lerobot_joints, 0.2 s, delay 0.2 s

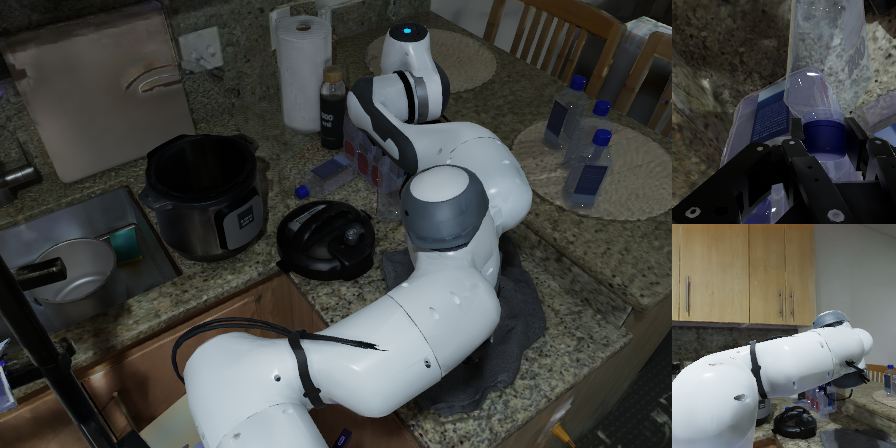R joints -18 77 79 -74 -78 112 10, 718 358 316, 21 17 -96, -71 70 -4, 32. Camera -139 -229 1093, 53 47 -70, 66 -75 0
{"j1.pos": -18.1, "j2.pos": 77.3, "j3.pos": 79.1, "j4.pos": -73.6, "j5.pos": -78.5, "j6.pos": 112.2, "j7.pos": 9.7, "grip.pos": 37}

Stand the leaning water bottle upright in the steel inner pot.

{"j1.pos": -22.4, "j2.pos": 72.0, "j3.pos": 86.1, "j4.pos": -78.6, "j5.pos": -74.6, "j6.pos": 106.8, "j7.pos": 8.2, "grip.pos": 0}
